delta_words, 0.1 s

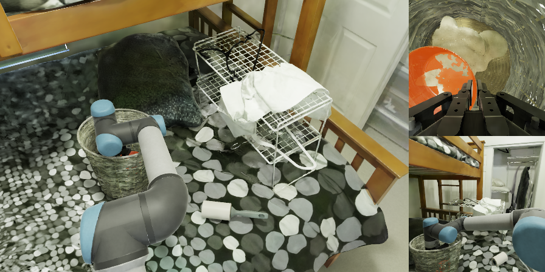R -342 1016 770, -1 100 -5, -94 -3 -34, 7. Camera 1106, 0 74 67, 100 0 0

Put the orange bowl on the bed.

R left 1 up 3 near 1 tipaway 0 close 7
